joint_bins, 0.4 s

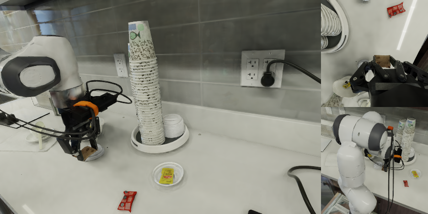R joints -21 0 24 -153 -1 153 -101, 419 17 82, 1 -2 -100, -96 -27 -1, 57. Camera 215 -515 423, 67 64 -39, 65 -75 -11

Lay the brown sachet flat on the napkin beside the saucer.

143 126 140 130 130 125 150 51
